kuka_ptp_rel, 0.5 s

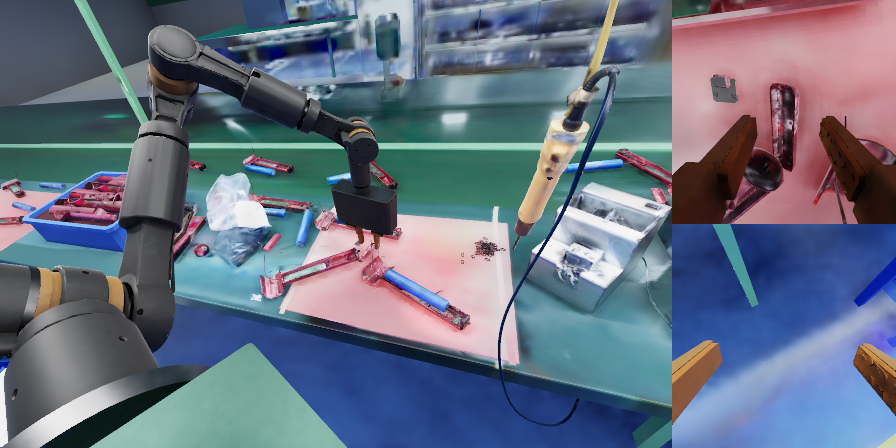R joints 116 -88 74 75 -9 -50 -157, 571 -438 -231, 66 -3 -75, -4 -100 1, 72. L joints -51 53 62 -102 -119 53 -49, 534 445 39, 1 0 -100, 18 -98 0, 35. Base. Head 46 42. Camera 127 39 554, 49 62 -61, 70 -70 -15

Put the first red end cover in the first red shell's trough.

L: PTP_REL {A1 2.61, A2 0.51, A3 0.77, A4 0.12, A5 1.30, A6 -2.43, A7 -0.72}
L: GRIP(29.0)
